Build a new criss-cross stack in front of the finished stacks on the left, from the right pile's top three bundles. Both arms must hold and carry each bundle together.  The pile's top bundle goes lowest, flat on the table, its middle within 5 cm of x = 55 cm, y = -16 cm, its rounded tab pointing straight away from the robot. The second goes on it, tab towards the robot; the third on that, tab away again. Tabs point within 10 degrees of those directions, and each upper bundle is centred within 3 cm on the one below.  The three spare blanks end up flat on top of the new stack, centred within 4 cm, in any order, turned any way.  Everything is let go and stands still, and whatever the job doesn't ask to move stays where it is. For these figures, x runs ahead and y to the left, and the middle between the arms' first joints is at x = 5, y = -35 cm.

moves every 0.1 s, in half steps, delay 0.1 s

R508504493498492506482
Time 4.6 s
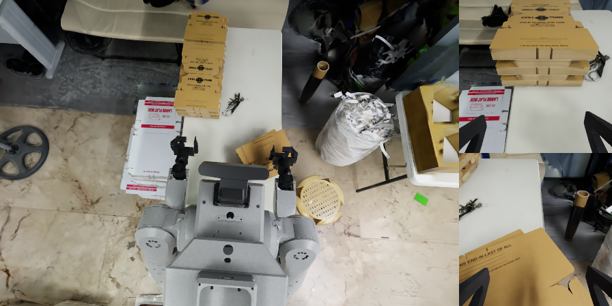C572 R574819362508537592600498492089e557806204 L450818374507536593600500493089e444807215

R517514485495486514482 L498504498
R530516478492478521461 L498504498
R536522471490476523473 L498504498
R534522469488472525478
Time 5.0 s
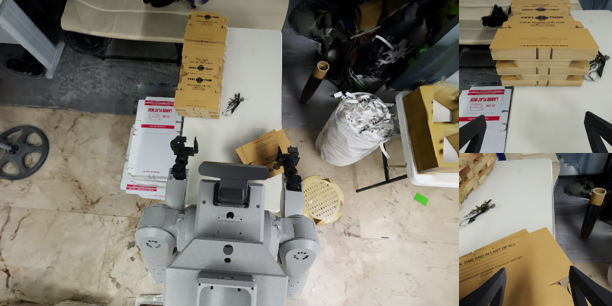C572 R578818360489538592599512506041e565805203 L450818374507536593600500493089e444807215

R536520469488474525495
R534512469490472525500
R534510469490472525500
R536512469488472525500
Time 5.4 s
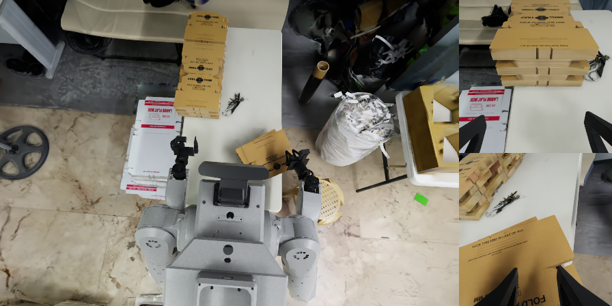C572 R583819355464538585592531525036e579802203 L450818374507536593600500493089e444807215

R538510471488474523500
R538508471490474523500
R536506471490474525500
R538508471488474525500
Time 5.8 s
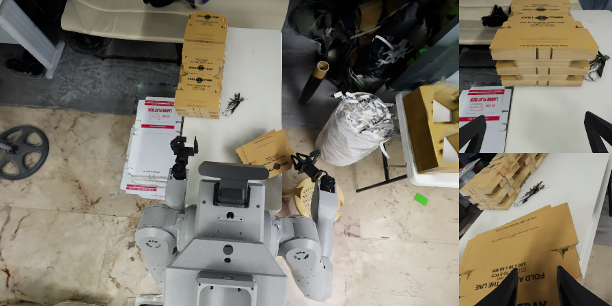C572 R589819349442535573578548540036e594798204 L450818374507536593600500493089e444807215

R540508473488474525500
R540516473490472525500e588464523
R542522477490474525500e587464529
R538536477490476521500
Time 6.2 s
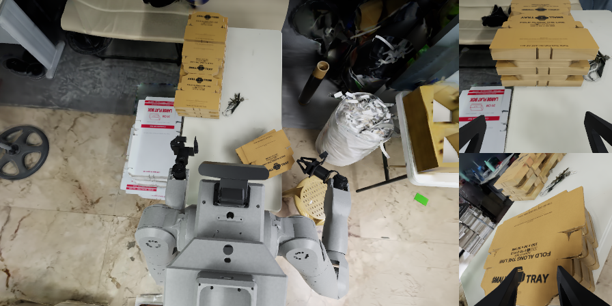C572 R596821344423526558559564550036e608793208 L450818374507536593600500493089e444807215

R533538481491480517500
R527534488495486514500
R517524491497490510500
R515520493497494508500
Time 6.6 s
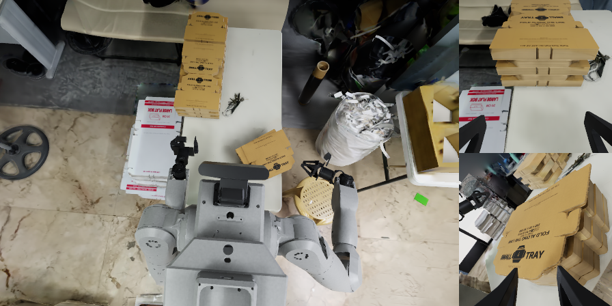C572 R601827341414520548546571553036e617789214 L450818374507536593600500493089e444807215

R511518493497494508500
R510516495496494506500
R512516495496496504500
R510514493496496506500
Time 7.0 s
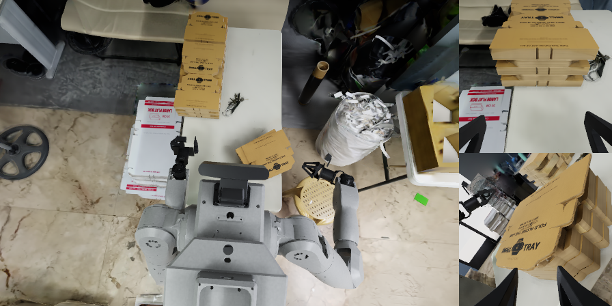C572 R602830340412517544541573554036e619789217 L450818374507536593600500493089e444807215

R510516493496494506500
R508514493496496506500
R506508498
R504504498
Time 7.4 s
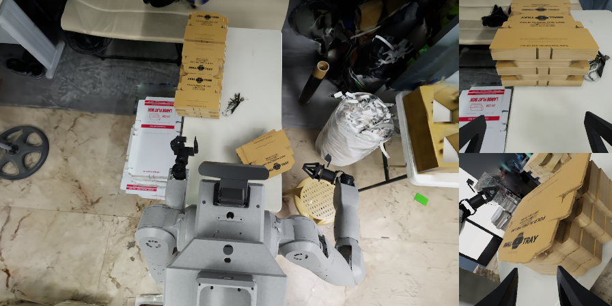C572 R603832339410515541537575554036e620789219 L450818374507536593600500493089e444807215

hold
hold
hold
hold
hold
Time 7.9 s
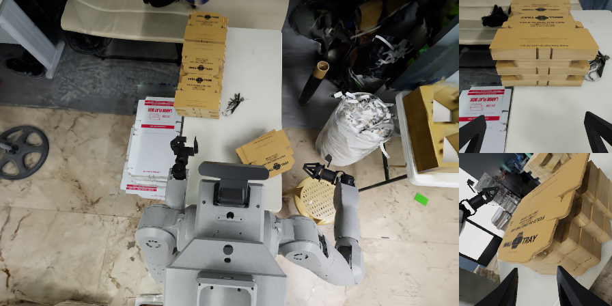C572 R603832339410515541537575554036e620789219 L450818374507536593600500493089e444807215

hold
R496502500492500505500
R490504503485500511500
R487506507477502516500
R483508509471502520500
R483506511471502520500
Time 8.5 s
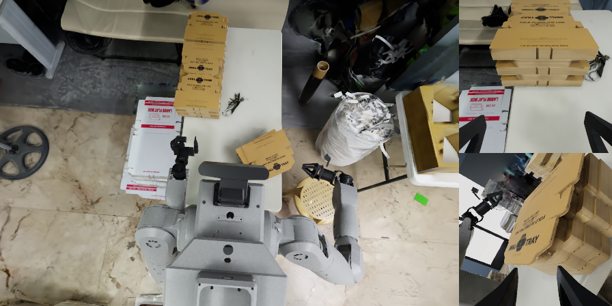C572 R601833339409511540528586542036e621790221 L450818374507536593600500493089e444807215

R483510513471502520500e513494515
R483510511471504520500e519490515
R487512509469502518500
R493504513471502518500
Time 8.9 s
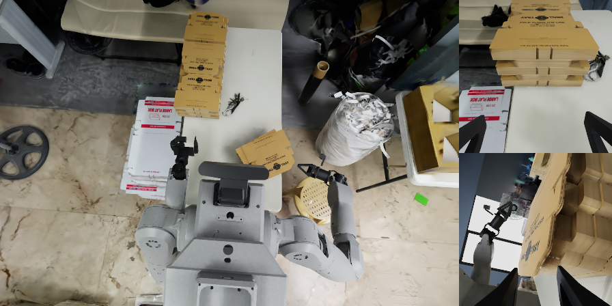C572 R597835341408505540515597521036e622789223 L450818374507536593600500493089e444807215

R485504513471502520500e532480520
R481508512473502518500e560454523
R486512503471500514500e574440528
R499502512484500505500
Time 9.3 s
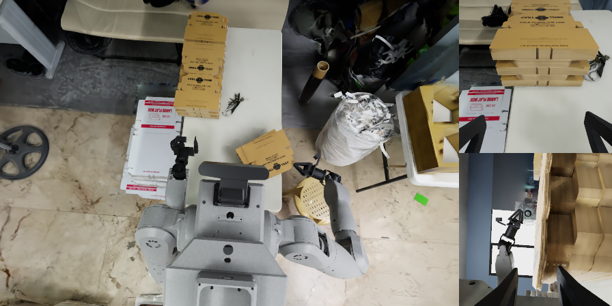C572 R592838342409499541499600501036e626786227 L450818374507536593600500493089e444807215

R492494521
R478492522e516490521
R465502511e521484518
R476504504500498498494
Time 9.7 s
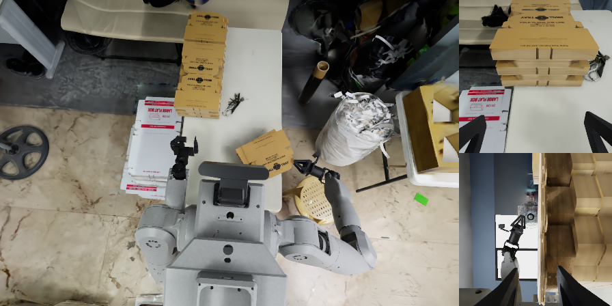C572 R587837345409498541498600500036e632782230 L450818374507536593600500493089e444807215

R497494512502500496494
R497494510502500498489e525476518
R496498504500500498492e534468521
R502498502500498496488
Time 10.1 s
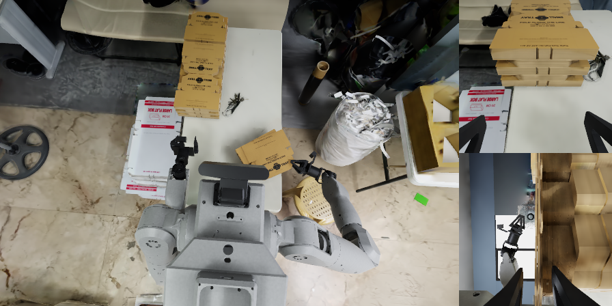C572 R586838345409499541499600499022e635779232 L450818374507536593600500493089e444807215

R511492509502500498492
R502496506
hold
hold
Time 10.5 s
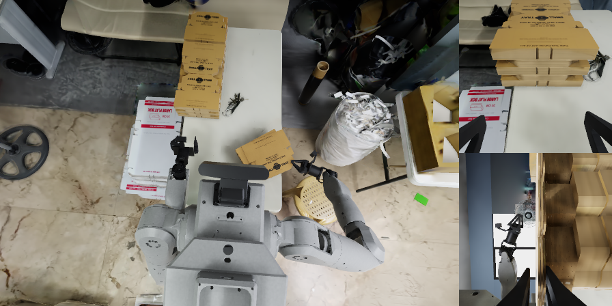C572 R588836347409500541501600501014e637777233 L450818374507536593600500493089e444807215

hold
R500500500500500500486
R500500500500500500486
R500500500500500500494
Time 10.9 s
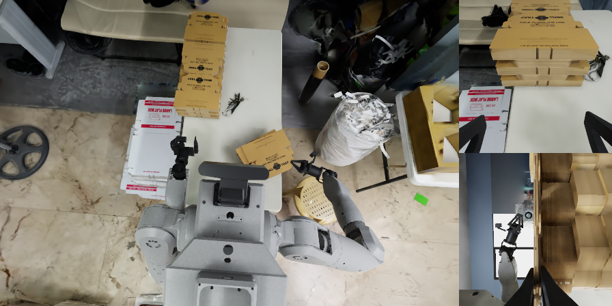C572 R588837346409501541501600500006e637777233 L450818374507536593600500493089e444807215

R500500500500500500495
R500500500500500500495
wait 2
R500492500
R500484500
R500474500e535458509
R502466500e545446515
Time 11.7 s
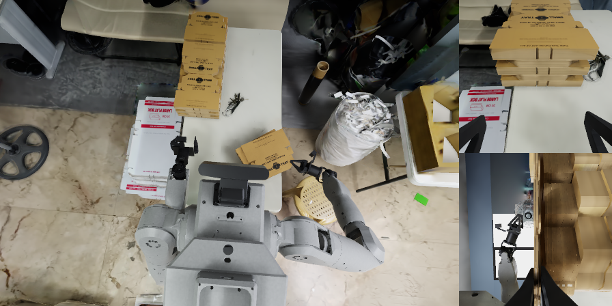C572 R586834347409499542499600500006e639775234 L450818374507536593600500493089e444807215

R508478497
R511480509
R505488508
R496496500
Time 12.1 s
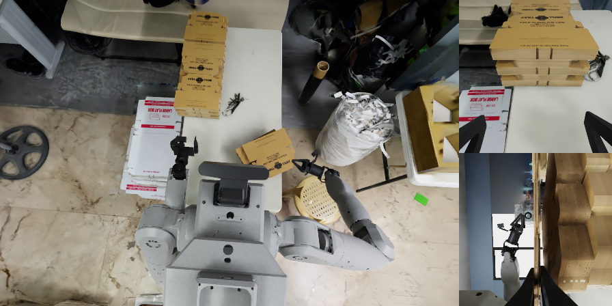C572 R588832347409502541502600500006e643770235 L450818374507536593600500493089e444807215

R496498498
R498498500
hold
hold
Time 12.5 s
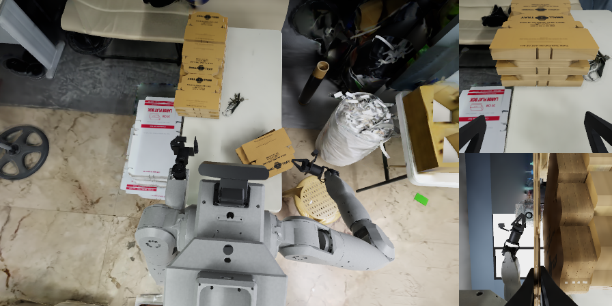C572 R588832347409501541501600500006e643770236 L450818374507536593600500493089e444807215

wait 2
R481484519
R463468541
R450458552e504500532
R450452558e507496540
R456456558
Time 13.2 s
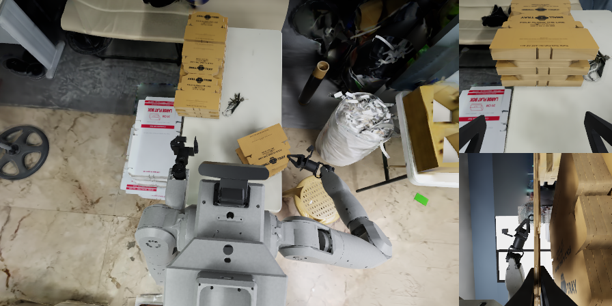C572 R578827353409500541499600498006e642772239 L450818374507536593600500493089e444807215

R477466544
R471470544504502500495
R458478547e499506538
R444476553e496508546
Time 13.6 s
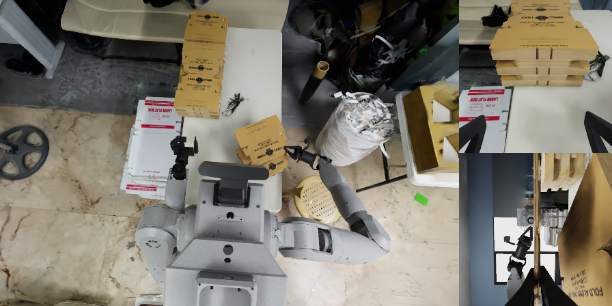C572 R573822362409501542501600499006e642773245 L450818374507536593600500493089e444807215

R461472545
R470466556
R462478557502502500495
R449488560e480522550
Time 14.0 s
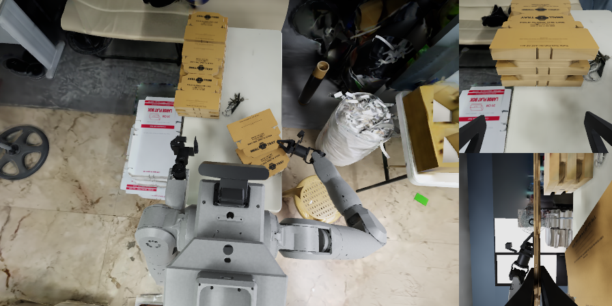C572 R566819372410502543503600500006e640775251 L450818374507536593600500493089e444807215

R457490541e489510543
R463490545
R465490561504504500495
R457492568
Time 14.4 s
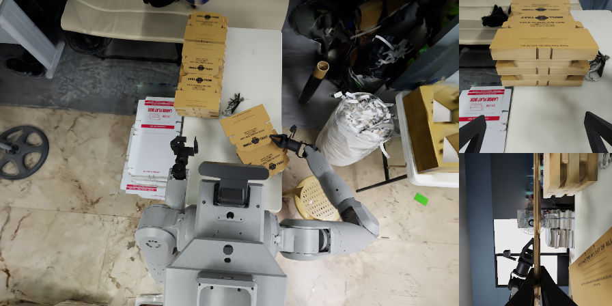C572 R558819380410503543502600499006e636780259 L450818374507536593600500493089e444807215

R457492545e477518542
R455498542e477514544
R462500551
R461494569
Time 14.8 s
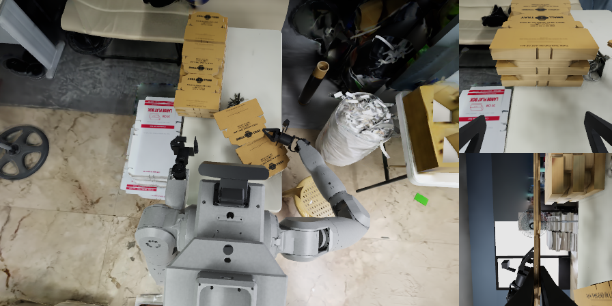C572 R549820389410502544502600499006e630784267 L450818374507536593600500493089e444807215

R460488549
R455494544500500500495
R454504548
R452508558500502498495
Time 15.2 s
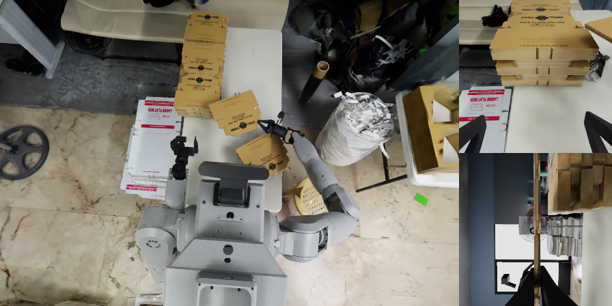C572 R541820398410502545502600499006e623789275 L450818374507536593600500493089e444807215

R459496545
R455490544e472506546
R454500550e466504553
R457502564
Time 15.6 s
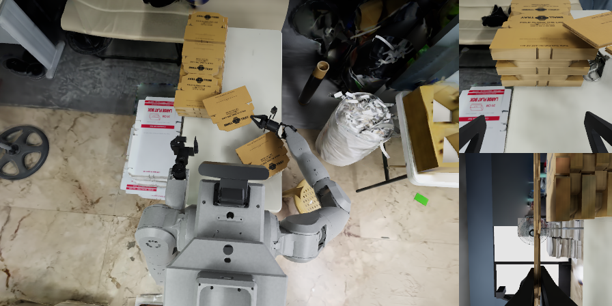C572 R532821406410502544502600499006e616791283 L450818374507536593600500493089e444807215

R466490551
R455488546502502502495
R452498550
R450506558
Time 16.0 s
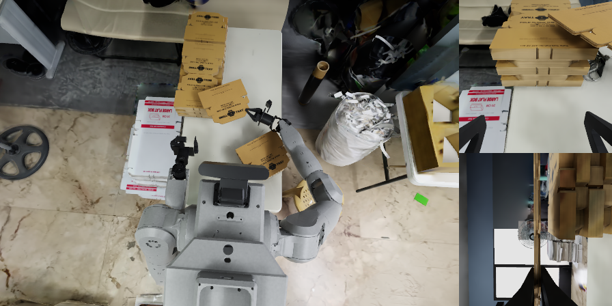C572 R526820417411500546500600500006e608793292 L450818374507536593600500493089e444807215

R457496541
R457488543
R452494550500500498495
R453498562
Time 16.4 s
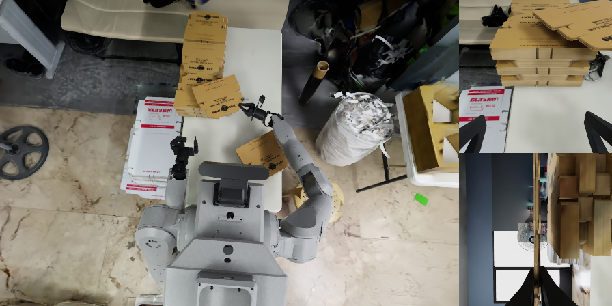C572 R517821425411501547500600499006e599793300 L450818374507536593600500493089e444807215

R459490545
R455486544500500498495
R454494550e458480551
R450500560498502494495e449476560
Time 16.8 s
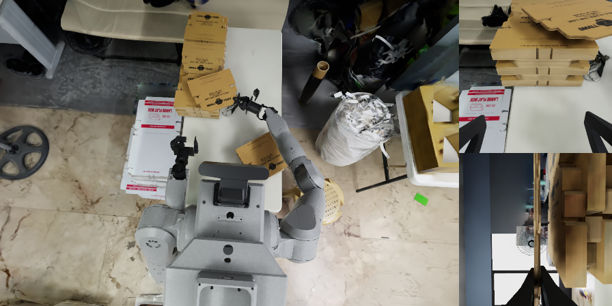C572 R509821434412503547503600498006e590792309 L450818374507536593600500493089e444807215

R464490547
R461480545500500496495
R463490541500500494495
R469498543497500492495
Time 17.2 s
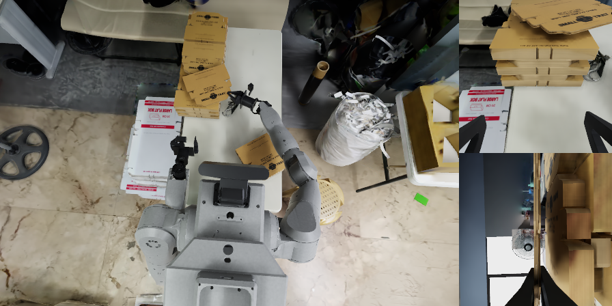C572 R502820443413507548506600497006e582788317 L450818374507536593600500493089e444807215

R474494526
R485506511
R496520502
R502524500
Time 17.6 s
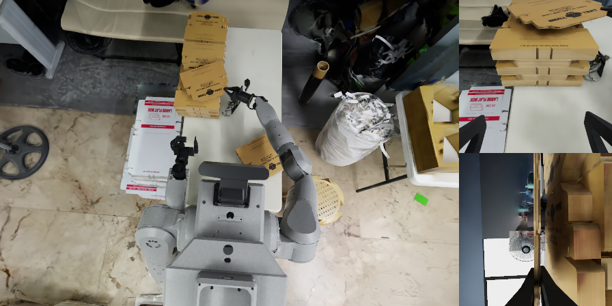C572 R497821447412507547506600497006e577786321 L450818374507536593600500493089e444807215

R504520502
R502516500
R500510500
R498504500500500500515
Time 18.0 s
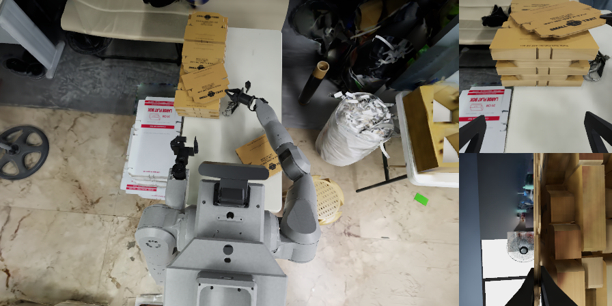C572 R499825447413508548507600496006e576786322 L450818374507536593600500493089e444807215

R498504500500500498515e507492508
R498506500500500498533e507490508
R502506504502500498522
R509506507502502500530
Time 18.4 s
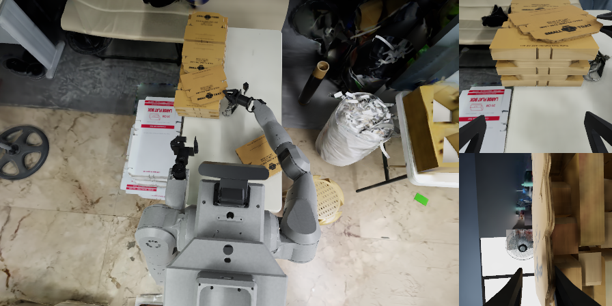C572 R497826445412508547506600496038e576785322 L450818374507536593600500493089e444807215

R506512506500500498520
R504510502500500498511
R500504500
hold
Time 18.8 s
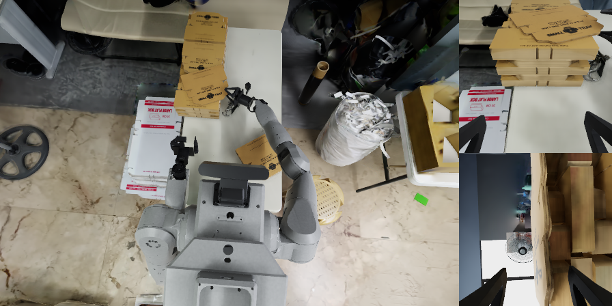C572 R499828447413508548507600496057e575785323 L450818374507536593600500493089e444807215

hold
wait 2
R511502493 L514502499498510504500
R523502486 L526504498496520506500
R546502476 L536506497495530510500
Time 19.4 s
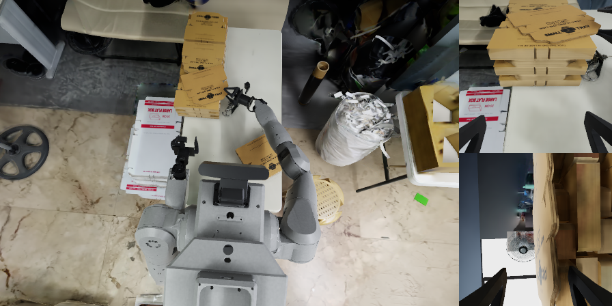C572 R498825446412507547506600498057e578785321 L453818374512537592599500487089e440807216

R574512466 L532508498495532514500
R568516473 L522504500499524512500
R566506471500500496514 L520502502499520508500
R559490463502496494515 L524506500497522508500
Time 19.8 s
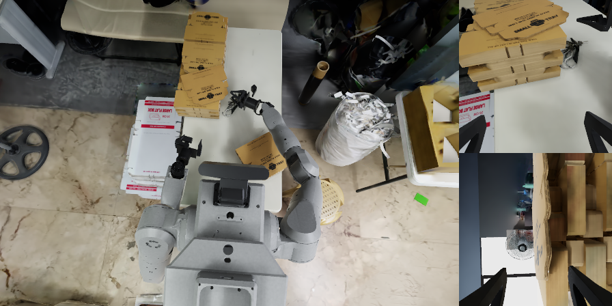C572 R511828440413510548510600497062e588787316 L458819373525540588595507469089e428806218

R557474455506494496509 L530508500497526508500
R546486470504498496500 L512504503499516508500
R554502466507494489510 L512504503499516510500
R552510450511488483510 L526506500497522510500
